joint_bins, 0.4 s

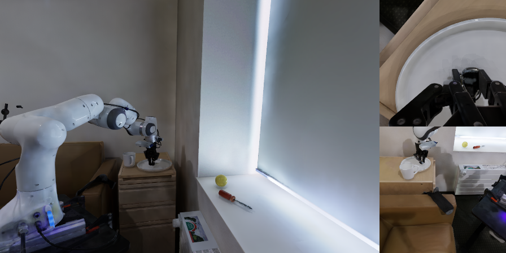R joints 13 71 9 -49 -10 120 16, 754 240 83, 1 0 -100, -8 100 0, 30. Camera -214 -837 553, 79 60 -13, 61 -80 2

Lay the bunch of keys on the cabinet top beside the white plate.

128 122 128 125 129 124 128 0
